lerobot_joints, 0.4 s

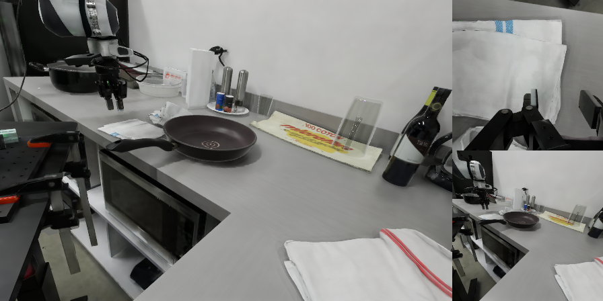R joints 28 25 20 -139 -46 153 52, 296 347 65, 11 -14 -98, -61 77 -18, 49. Camera 305 -518 323, 43 80 -43, 90 -41 14
{"j1.pos": 27.8, "j2.pos": 24.9, "j3.pos": 20.1, "j4.pos": -138.8, "j5.pos": -46.4, "j6.pos": 153.4, "j7.pos": 51.6, "grip.pos": 55}

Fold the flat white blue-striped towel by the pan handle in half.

{"j1.pos": 29.1, "j2.pos": 28.5, "j3.pos": 17.8, "j4.pos": -137.1, "j5.pos": -50.1, "j6.pos": 155.0, "j7.pos": 54.4, "grip.pos": 55}
